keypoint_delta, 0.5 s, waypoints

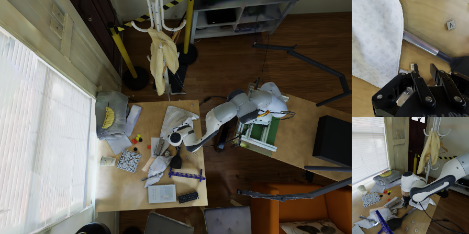R 2 1476 149, 0 100 1, 28 1 -96, 32. Camera 1552, 0 97 24, 100 0 0

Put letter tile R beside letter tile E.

R472523510501500495497500503
